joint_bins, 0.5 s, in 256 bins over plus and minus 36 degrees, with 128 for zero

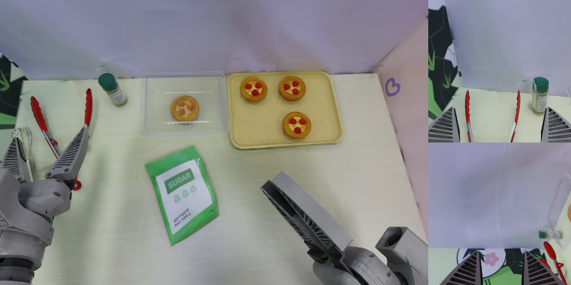R joints -115 -3 15 -148 115 -42 -18, 403 -56 265, 79 61 0, 0 0 -100, 53. L joints 91 6 -15 -148 -17 64 7, 538 332 134, 89 11 -43, 13 -99 0, 112. Camera 361 58 625, 30 -7 -95, -6 -100 6

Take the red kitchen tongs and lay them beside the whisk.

done
